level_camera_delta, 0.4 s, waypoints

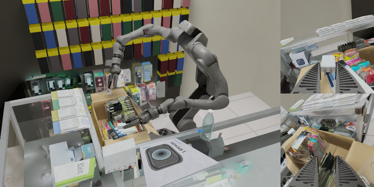R -231 1121 1737, -15 70 -69, -73 39 56, 55. L -102 1151 1307, -92 33 -22, -15 24 96, 49. Camera 1443, 0 56 83, 100 0 0

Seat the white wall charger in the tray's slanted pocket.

R532481433488547478507 L473471601472517500495
